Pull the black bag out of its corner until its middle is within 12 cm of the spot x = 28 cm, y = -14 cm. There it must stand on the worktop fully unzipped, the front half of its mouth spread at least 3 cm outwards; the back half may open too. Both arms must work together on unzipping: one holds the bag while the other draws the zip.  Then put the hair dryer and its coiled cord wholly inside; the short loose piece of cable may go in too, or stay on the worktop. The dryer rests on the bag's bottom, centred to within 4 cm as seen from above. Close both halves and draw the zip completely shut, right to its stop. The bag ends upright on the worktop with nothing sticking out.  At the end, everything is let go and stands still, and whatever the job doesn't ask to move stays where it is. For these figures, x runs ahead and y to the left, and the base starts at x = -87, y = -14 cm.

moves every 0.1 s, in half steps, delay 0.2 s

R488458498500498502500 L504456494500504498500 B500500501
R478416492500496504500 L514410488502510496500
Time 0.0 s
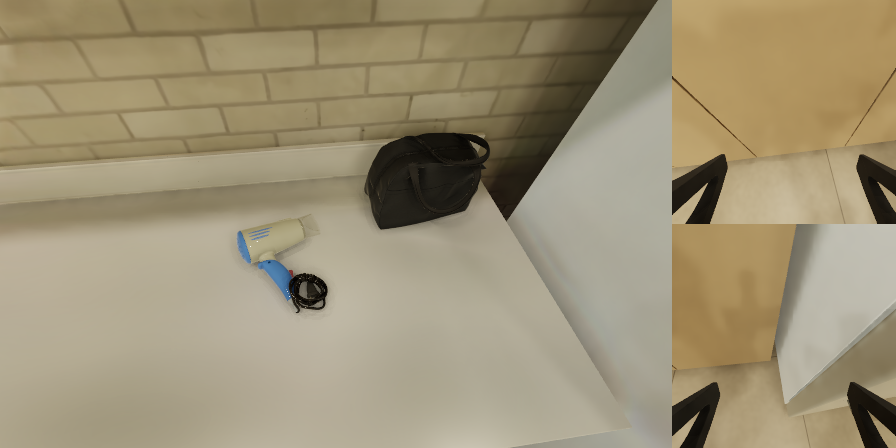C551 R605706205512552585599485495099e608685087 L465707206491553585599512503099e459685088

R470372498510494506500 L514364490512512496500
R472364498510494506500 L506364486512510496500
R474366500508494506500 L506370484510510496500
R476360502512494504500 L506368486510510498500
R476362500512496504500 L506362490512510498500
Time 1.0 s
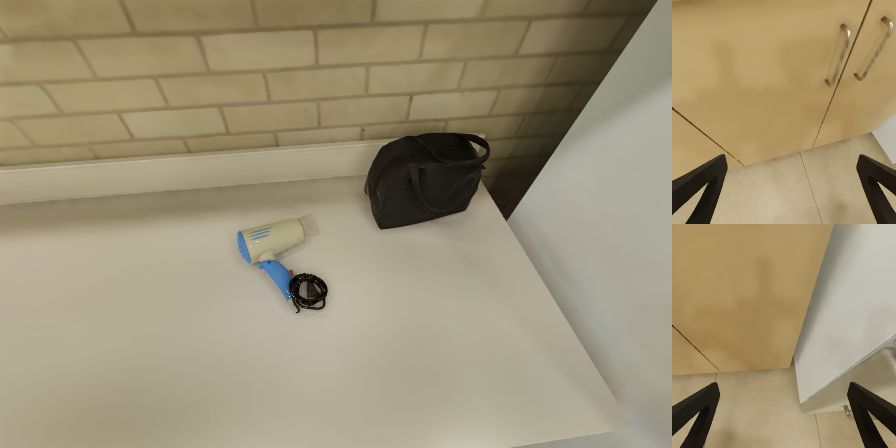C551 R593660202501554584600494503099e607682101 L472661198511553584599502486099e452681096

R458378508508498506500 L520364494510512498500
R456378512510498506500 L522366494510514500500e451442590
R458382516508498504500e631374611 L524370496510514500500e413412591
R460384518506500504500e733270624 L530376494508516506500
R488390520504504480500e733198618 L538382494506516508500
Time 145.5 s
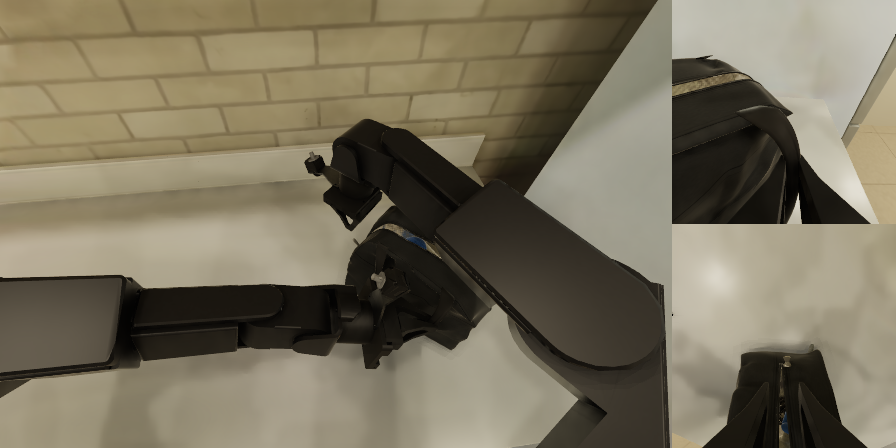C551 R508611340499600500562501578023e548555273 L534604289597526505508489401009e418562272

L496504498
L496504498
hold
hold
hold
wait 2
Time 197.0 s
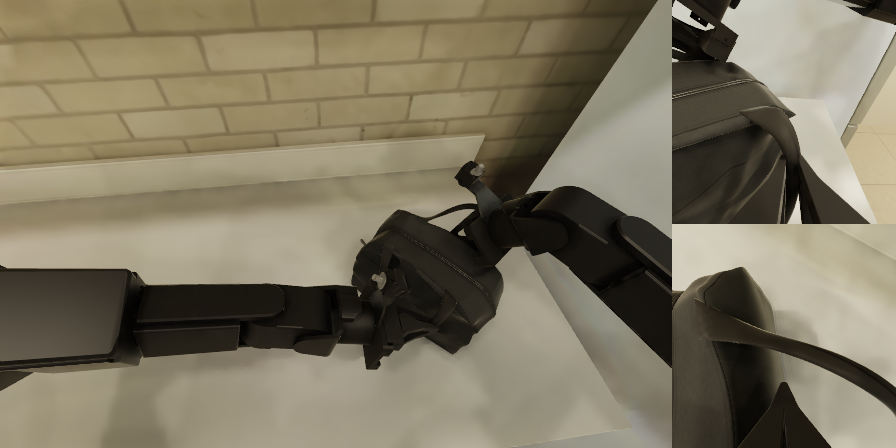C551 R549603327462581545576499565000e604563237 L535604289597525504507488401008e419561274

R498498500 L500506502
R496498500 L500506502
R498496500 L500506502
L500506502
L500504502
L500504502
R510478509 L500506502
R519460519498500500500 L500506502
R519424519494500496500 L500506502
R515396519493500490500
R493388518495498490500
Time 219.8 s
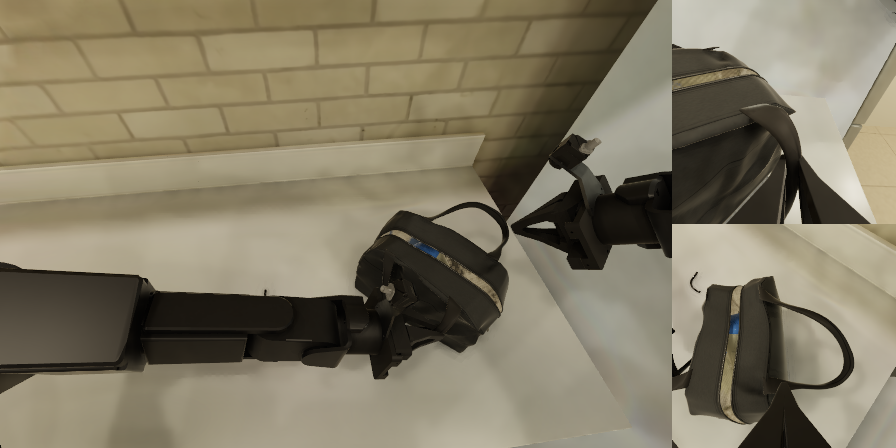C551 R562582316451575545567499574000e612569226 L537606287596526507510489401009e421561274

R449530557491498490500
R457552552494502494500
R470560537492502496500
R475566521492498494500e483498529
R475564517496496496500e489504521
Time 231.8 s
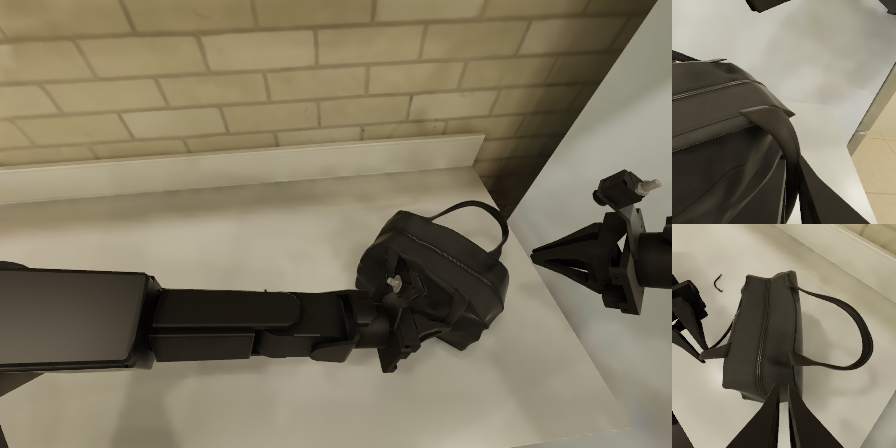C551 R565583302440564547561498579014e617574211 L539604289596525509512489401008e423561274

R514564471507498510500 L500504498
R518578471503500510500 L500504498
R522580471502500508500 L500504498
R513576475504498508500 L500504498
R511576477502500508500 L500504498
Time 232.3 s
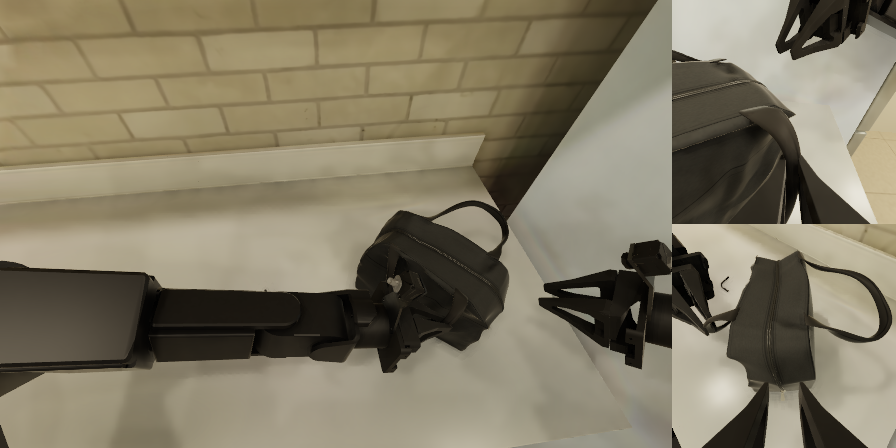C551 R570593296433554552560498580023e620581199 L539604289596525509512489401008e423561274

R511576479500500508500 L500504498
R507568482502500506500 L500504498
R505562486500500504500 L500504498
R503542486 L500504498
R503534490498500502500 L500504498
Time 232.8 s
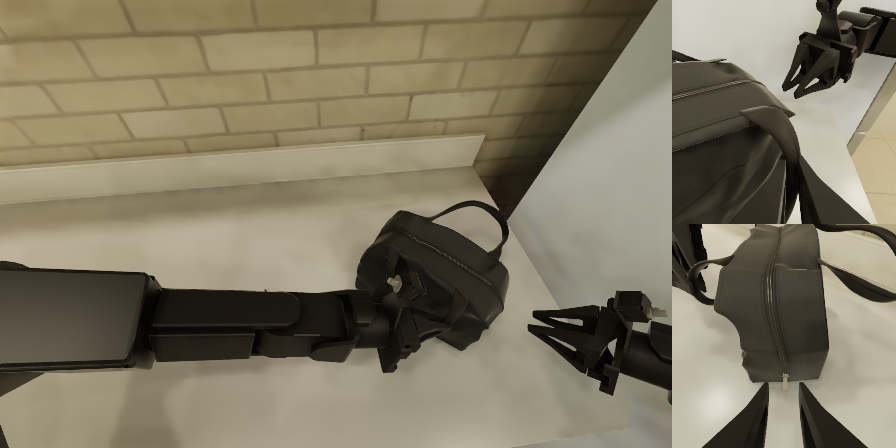C551 R572609293429545555560497580023e620582194 L539604289596525509512489401008e423561274

R500532492 L500504498
R503538490498500502500 L500504498
R503530490 L500504498
R503526490 L500504498
R504524492 L500504498
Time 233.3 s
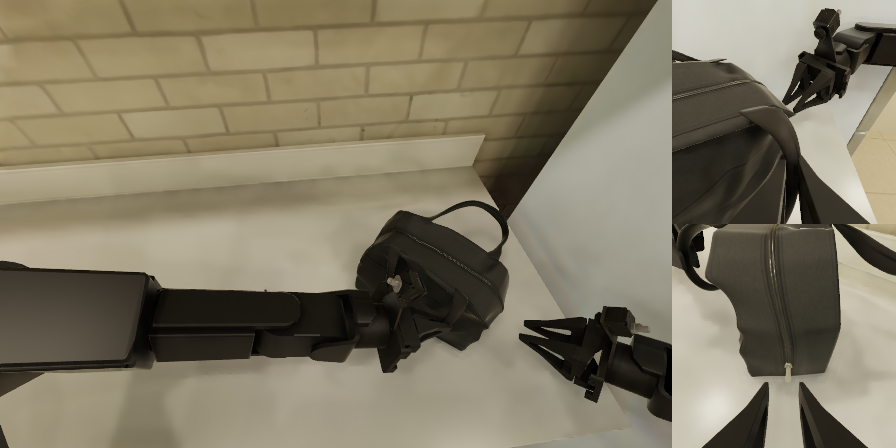C551 R572617292428542555560498580023e620582194 L539604289596525509512489401008e423561274

R504524492498500502500 L500504498
R504524492 L500504498
R506522494 L500504498
R504516496 L500504498
R504510496 L500504498
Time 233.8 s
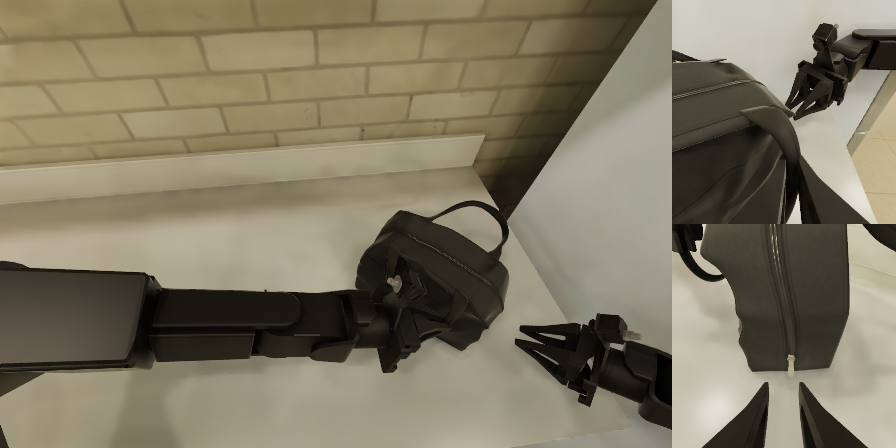C551 R572620291427541555560498580023e620582194 L539604289596525509512489401008e423561274

R502508496 L500504498
R502508496 L500504498
R502508496 L500504498
R502506496 L500504498
R502502498 L500504498
L500504498
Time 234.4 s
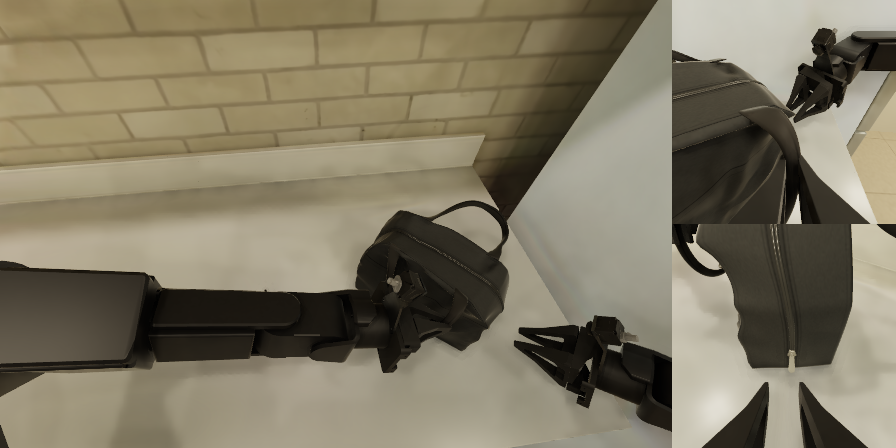C551 R573622291427541555560499580023e620582195 L539604289596525509512489401008e423561274

L500504498
L500504498
L500504498
L500504498
L500504498
R493512512 L500504498
R487524523 L500504498
R485520519 L500504498
R475512523500494500500 L500504498
R477510525 L500504498
R479516521 L500504498
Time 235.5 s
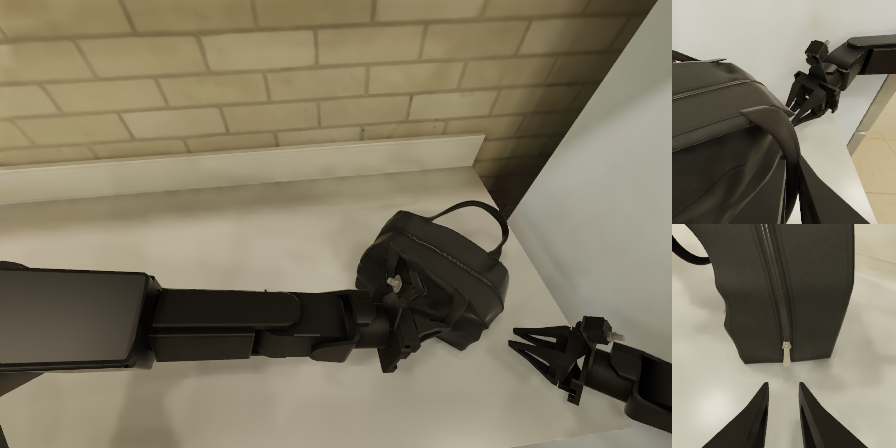C551 R573626292428542556561500579023e620582197 L539604289596525509512489401008e423561274

R479510519 L502504498
R479504519 L502504498
R477504517 L500504498
R481502511 L500504498
R481502511 L500504498
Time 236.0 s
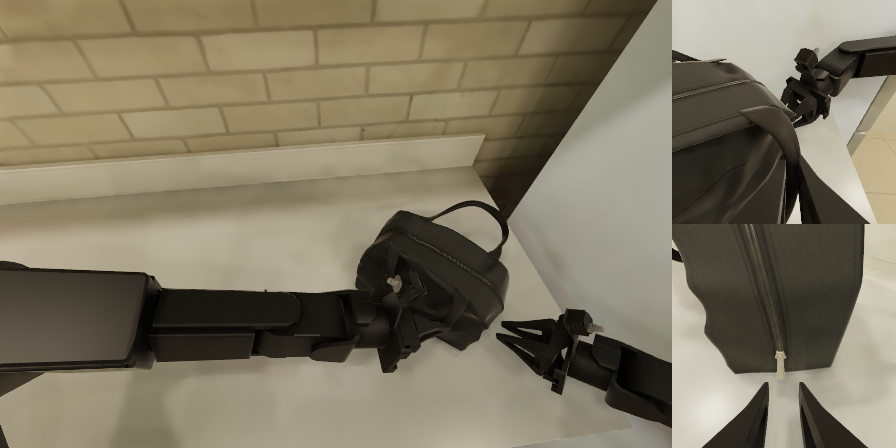C551 R570629297428541556561499579023e620581202 L539604289596525509512489401008e423561274

R479502513 L500504498
R473502515 L500504498
R477500511 L500504498
R482498505 L502504498
R484498503 L500504498
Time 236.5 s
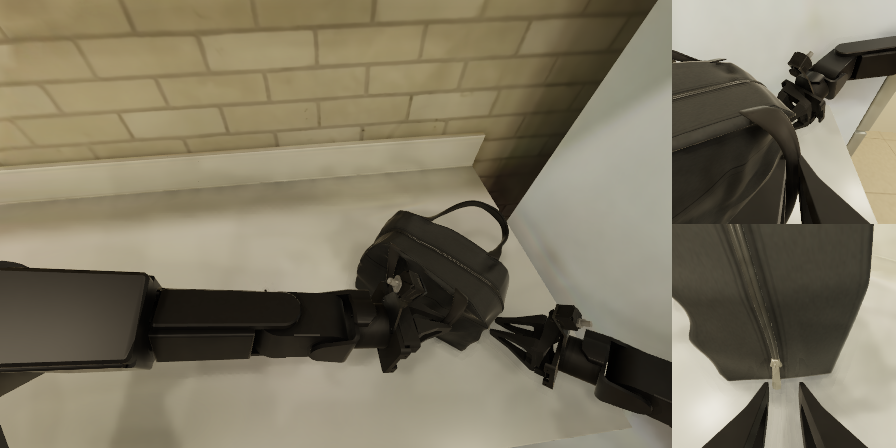C551 R569630299428541556561499579023e619581205 L539604289596525509512489401008e423561274

R486498503500496500494 L500504498
R484496503500494500494 L500504498
R484496505500496500488 L500504498
R488496505500498500490 L500504498
R496496504500498500492 L502504498
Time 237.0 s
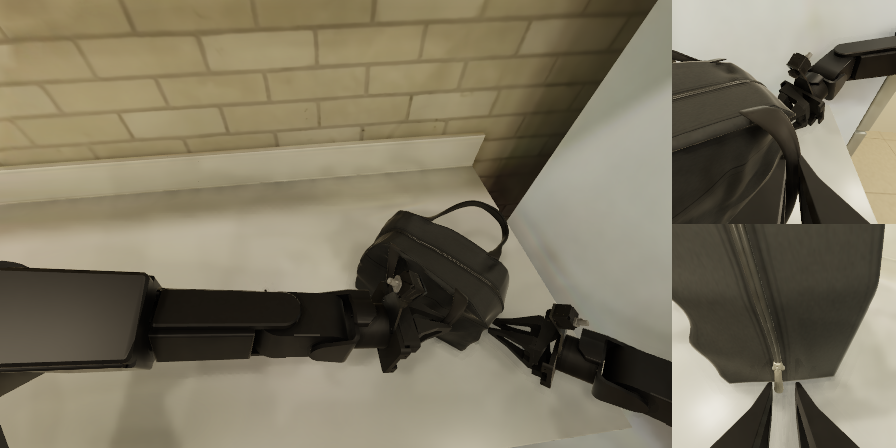C551 R567631299428541555560499580015e619581205 L539604289596525509512489401008e423561274

R498496504502500500495 L502504498
R500496504502500500495 L502504498
R498496504500500500495 L502504498
R500496504500500500504 L502504498
R500496502 L502504496
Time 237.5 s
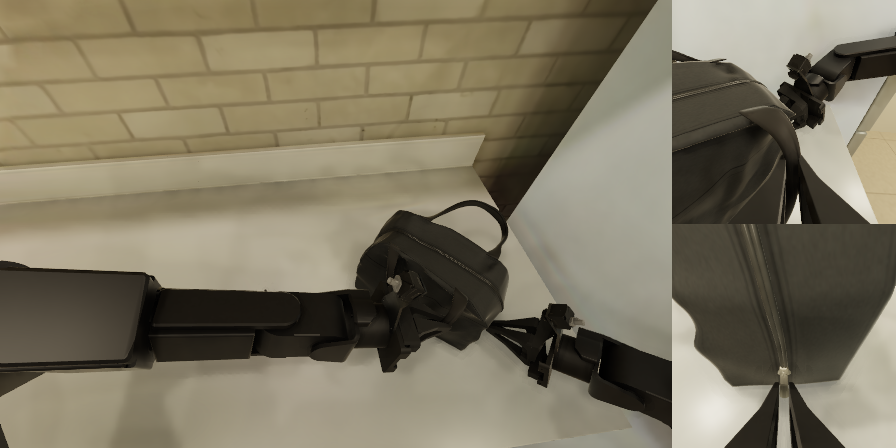C551 R566631299427541554559499580008e619581206 L539604289596525510513489401008e423561275

L502504496
L502504496
L502504496
L502504496
L502504496
L502504496
L502504496
L502504496
L502504496
L502504496
L502504496
R502504500 L502504496
R502512500 L502504496
R502510500 L502504496
R502514500 L502504496
R502518500 L502504496
R502518498 L502504496
R502514498 L502504496
R502512498 L502504496
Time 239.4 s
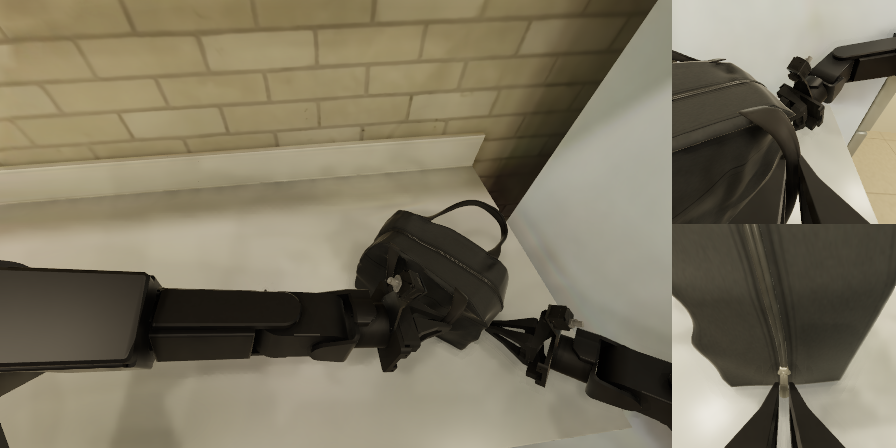C551 R566631299426539555559499581008e619581207 L539604289596525510513489401008e423561275

R502512498 L502504496
R502512498 L502504496
R502512498 L502504496
R502508496 L502504496
R502508496 L502504496
R502508496 L502504496
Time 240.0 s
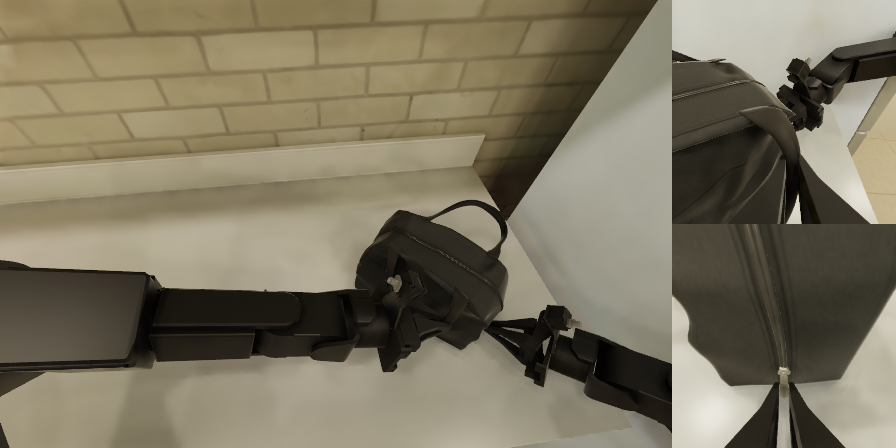C551 R566632299426540555559499580008e619581207 L539604289596525510513489401008e423561275

R502508496 L502504496
R502508496 L502504496
R502508496 L502504496
R502508496 L502504496
R502508496 L502504496
R502506496 L502504496
R502508496 L502504496
R502510498 L502504496
R502514498 L502504496
R500518498 L502504496
R500520498 L502504496
R500520498 L502502496
R502520498 L502502496
R502520496 L502502496
R502520496 L502502496
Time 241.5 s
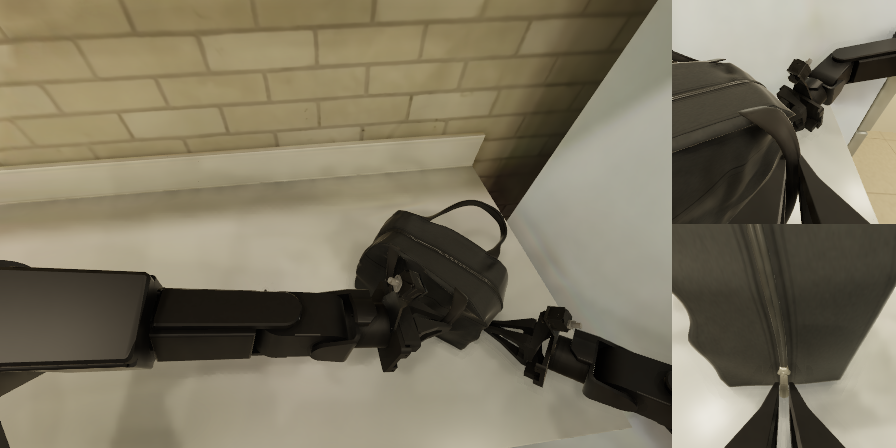C551 R566632299426538556560498580008e619581207 L539604290596525510513489401008e423561275

R502520496 L502502496
R502520496 L502504496
R502520496 L502502496
R502520496 L502504496
R502520496 L502504496
R502520496 L502502496
R502520496 L502502496
R502520496 L502502496
R502520496496500496500 L502504496
R502514498496500496500 L502502496
R502508498494500498500 L502502496
R502506498494500498517 L502502496
R502508498496500498517 L502502496
R500502498498500500511 L502504496
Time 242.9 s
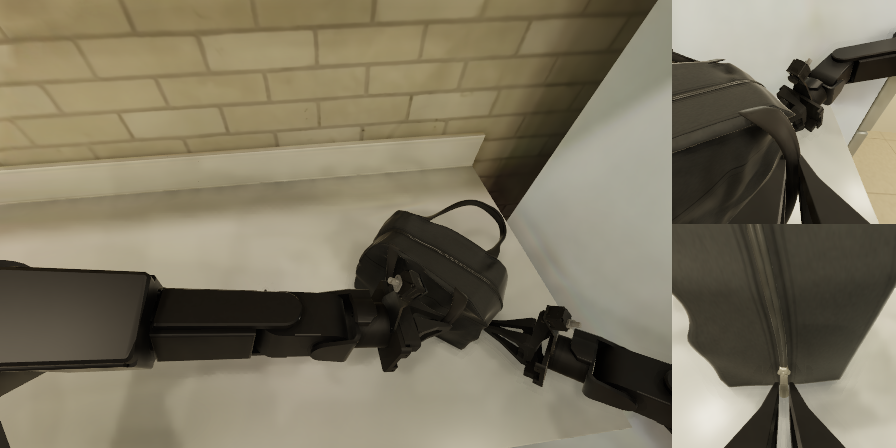C551 R566633300427540555560498580010e619581208 L539604290596525510513489401008e423561275

R496494496 L502504496
R496492496 L502504496
R496490496 L502504496
R496492496 L502504498
R498492498 L502502498
R500494498
R500494498 L500502500498500502533
R500494498 L500502500498500502533
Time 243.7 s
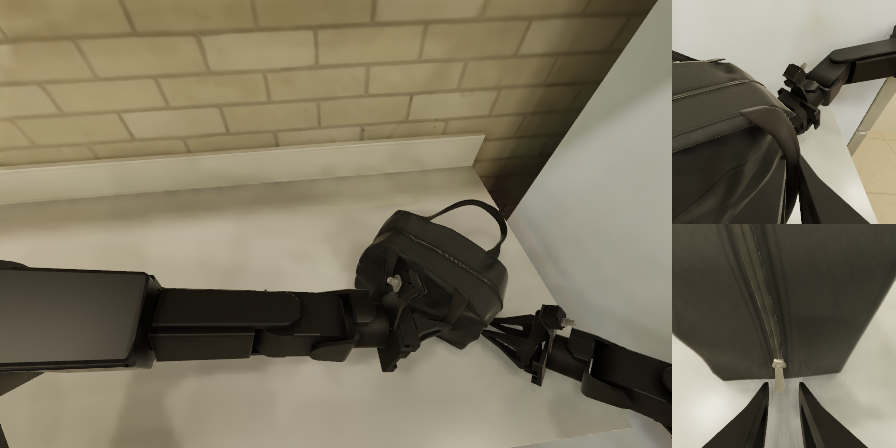C551 R567635300427542555560499580023e619581209 L539604289596525509513489401008e423561275

R498496498 L504494498500500498526
L508478496500500494506
L506482496
L506484496
L504488496
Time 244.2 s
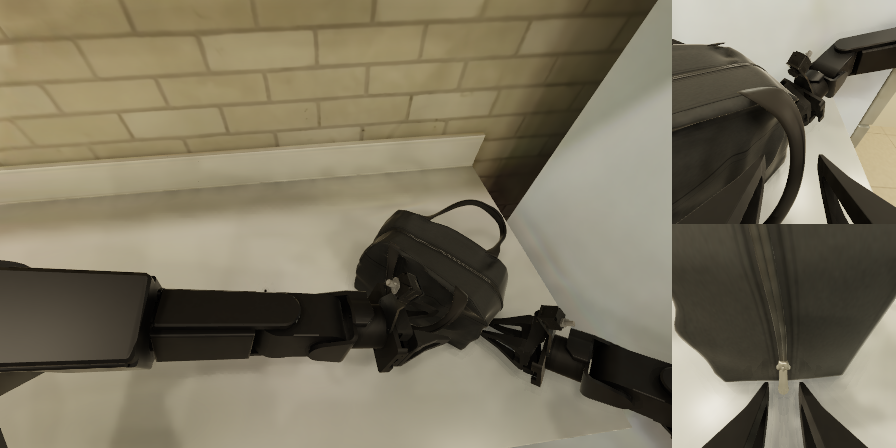C551 R566634300427542554559499581023e619581208 L538607290595528510513489402040e423561275

R515494489 L504492498
R529490479 L502494498
R541476476 L502496498
R543464478504504498500
R535442480506504500500 L476490497
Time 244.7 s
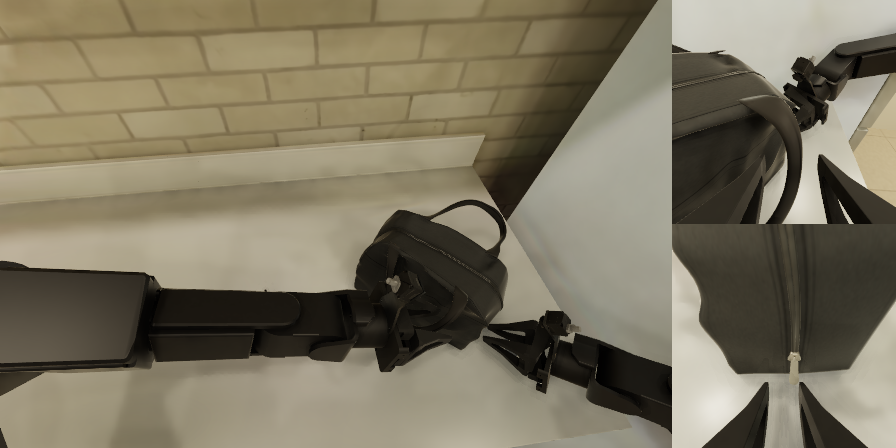C551 R567634296426542552557501582023e619581206 L538606290596527510513489402040e422561274

R527430479504506500500 L450484493
R519444489504504500500 L452486500
R504472494 L441478509
R500492500 L436476503
R500494502 L422474498
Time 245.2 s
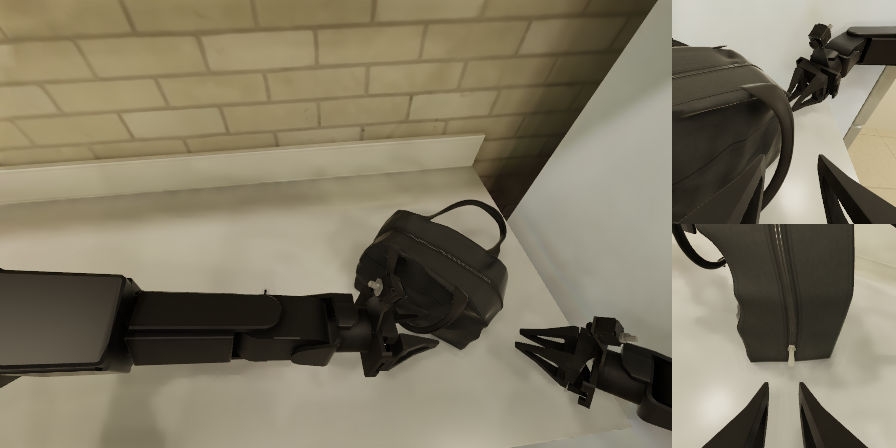C551 R574623291427542554559499580023e620582195 L533605288596526509513487402040e416560273

R500494502 L418474508
R500494502 L423480516
R500494502 L422488528
R500494502 L430496541504496502500e439506479
R500496500 L429496551504494502500e443508481
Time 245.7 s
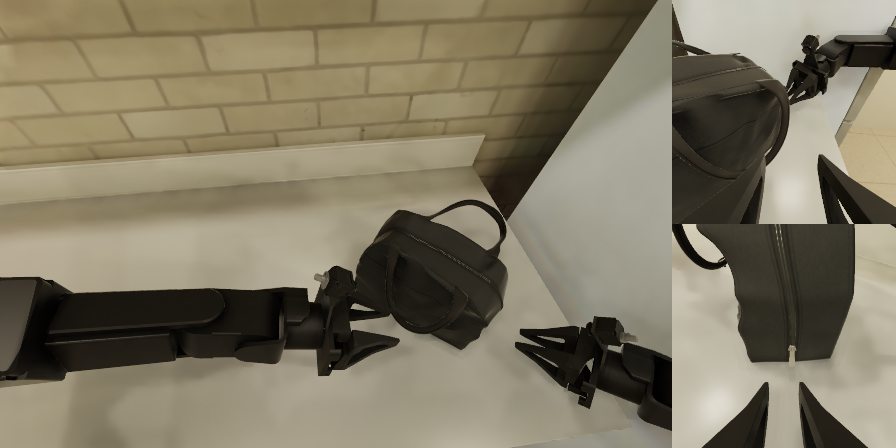C551 R574623291427542554559499580023e620582195 L517599287597525507510486401040e401557269

L429496559502492500500
L427498566502490502500
L432504575502490502500
L436510581502488502500
L440516583500486502500
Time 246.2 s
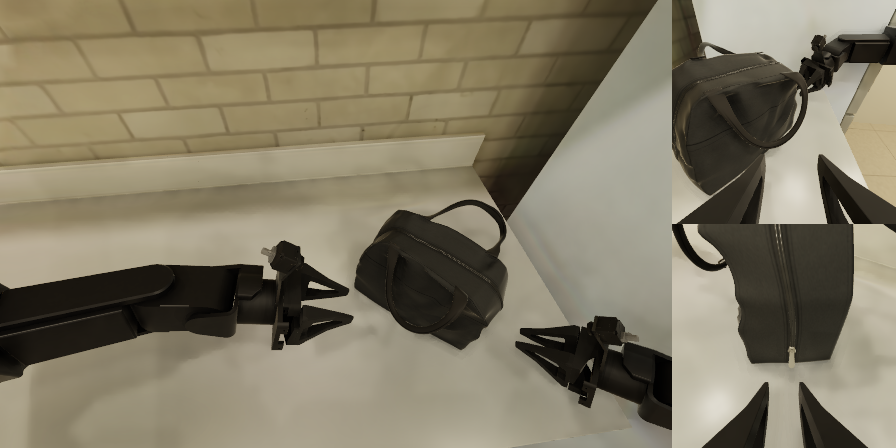C551 R574623291427542554559499580023e620582195 L503596295597525507510488401040e390559264

L442518585500484502500
L445518589500482502500
L448520583500484504500
L459518562500488504500
L463518556500488504500
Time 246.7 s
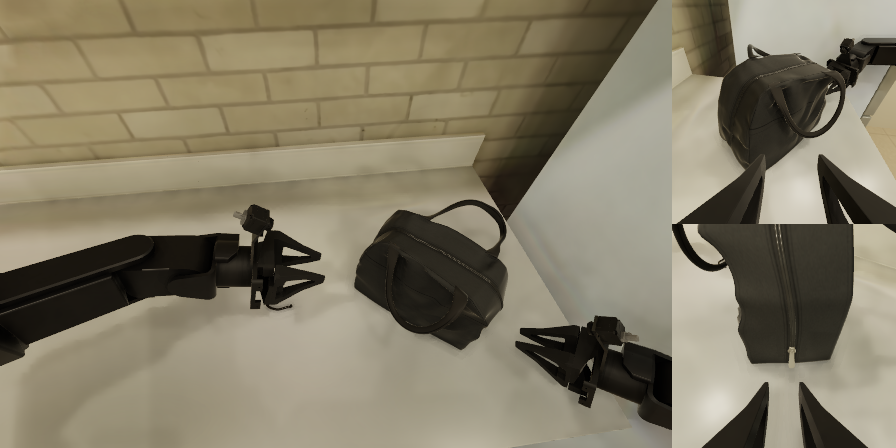C551 R574623291427542554559499581023e620582195 L493597310596524513516488402040e387561264

L466518548500490504500
L466518548500490504500
L470520541500492504500
L474518537500492504500
L476520531498492504500
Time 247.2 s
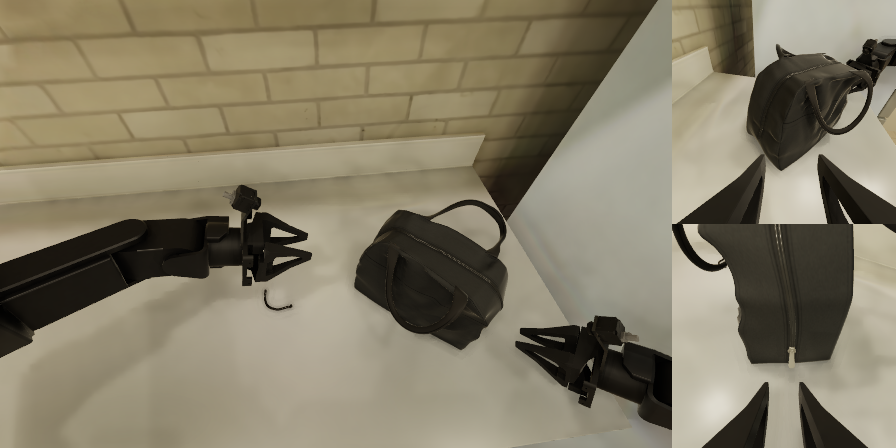C551 R574623291427542554559499581023e620582195 L488597319595524518521489403040e387563264

L479518527498494504500
L479518525498494504500
L479518527498494502500
L481516523
L485516519498494504500
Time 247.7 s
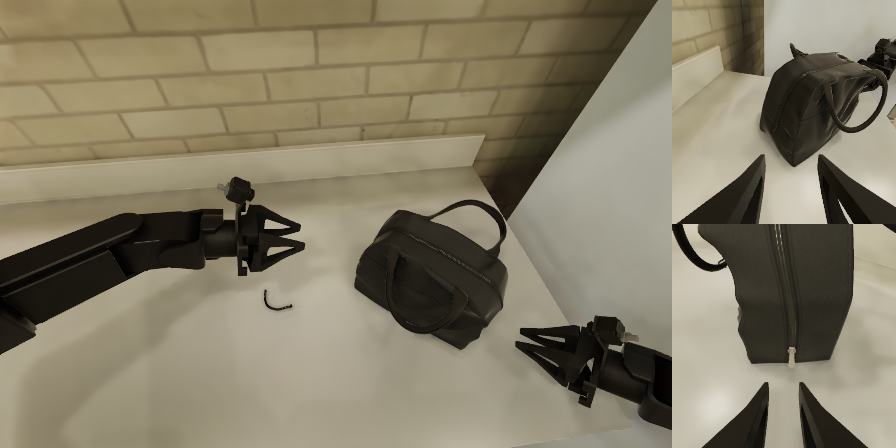C551 R574623291427542554559499581023e620582195 L485598324595525521524489404040e387564265

L489514513
L492512508e496508502
L492510506e496508502
L492510506
L492504506
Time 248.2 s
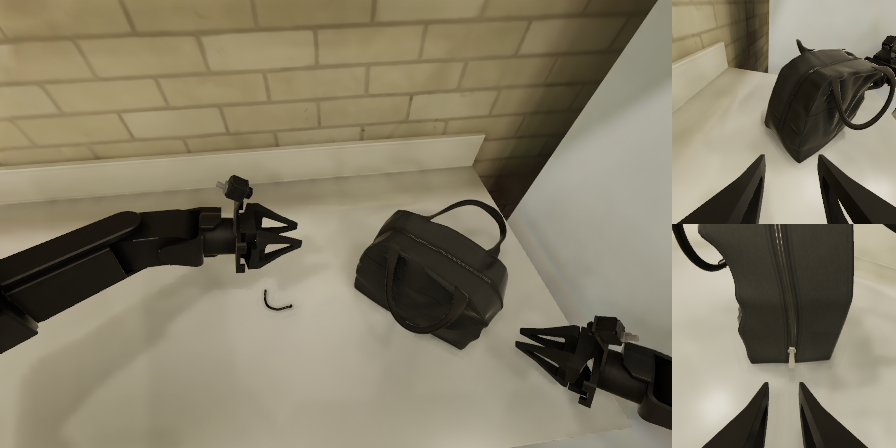C551 R574623291427542554559499581023e620582195 L484600326594526522525488404040e387564265

L496500506
L496500504
L498500504
hold
hold
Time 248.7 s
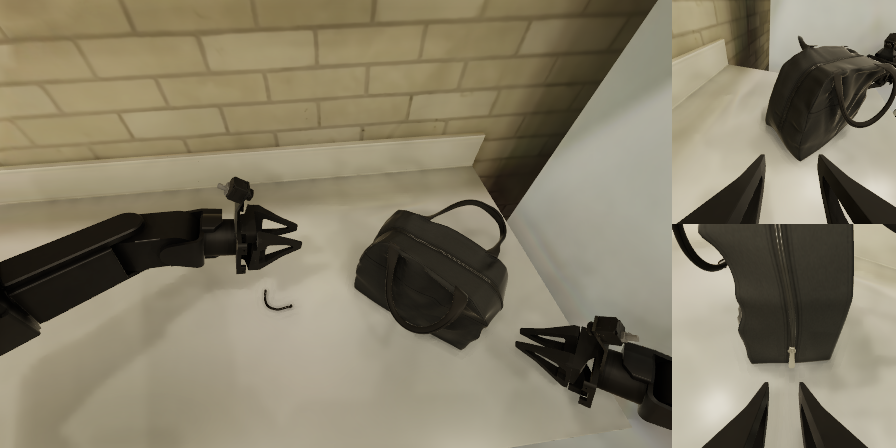C551 R574623291427542554559499581023e620582195 L484601326594527522526488404040e387565265

hold
hold
hold
hold
hold
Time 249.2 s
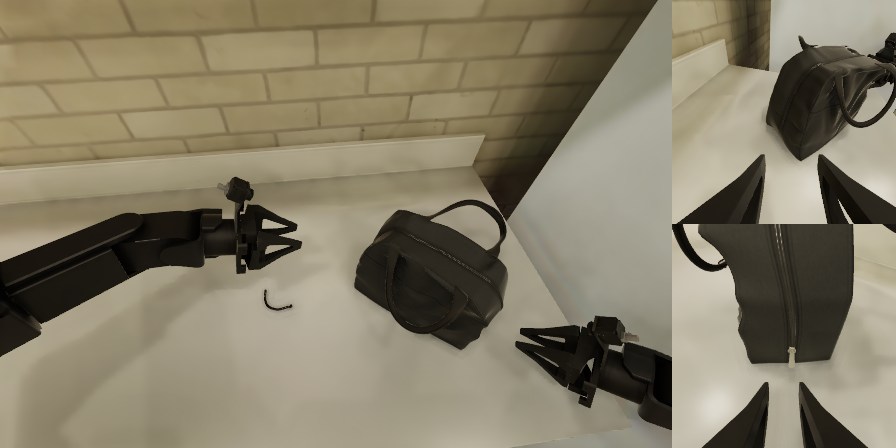C551 R574623291427542554559499580023e620582195 L484601326594527522526488404040e387565265

hold
hold
hold
hold
hold
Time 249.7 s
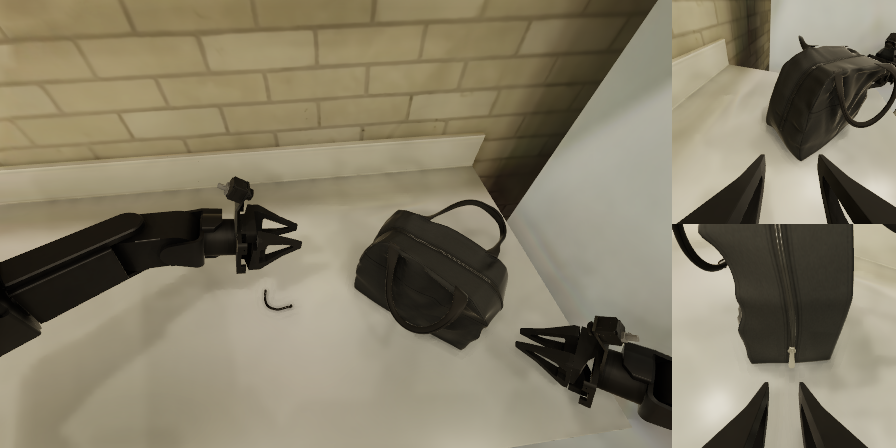C551 R574623291427542554559499580023e620582195 L484601326594527522526488404040e387565265

hold
hold
hold
hold
hold
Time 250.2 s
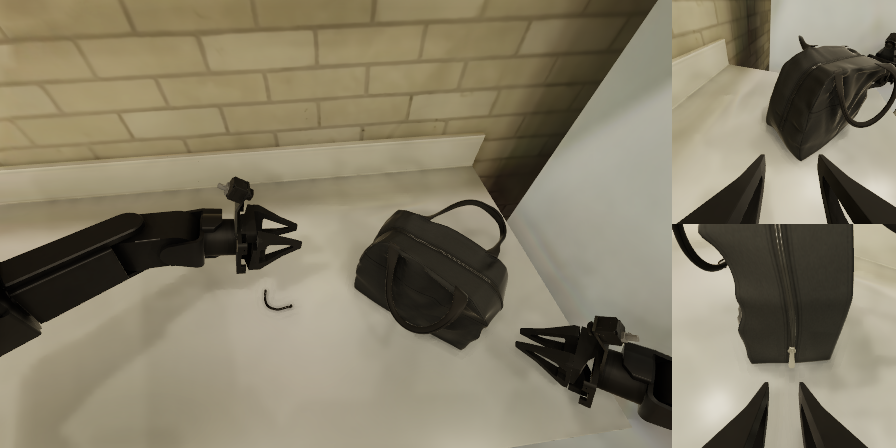C551 R574623291427542554559499580023e620582195 L484601326594527522526488404040e387565265

done
